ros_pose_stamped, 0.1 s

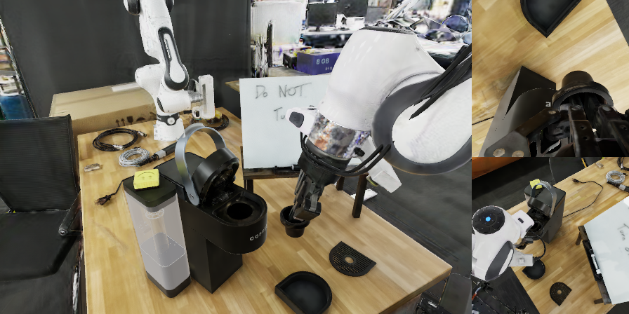R 440 20 293, 24 14 -96, -55 83 -1, 11. Camera 217 403 669, 61 -63 -48, -73 -68 -4
pose: {position: {x: 0.4395, y: 0.0203, z: 0.2926}, orientation: {x: -0.286, y: 0.947, z: 0.034, w: 0.138}}
gripper: {position: 0.0112}

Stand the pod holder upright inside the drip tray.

pose: {position: {x: 0.4204, y: 0.0083, z: 0.2568}, orientation: {x: -0.362, y: 0.919, z: 0.059, w: 0.146}}
gripper: {position: 0.0513}
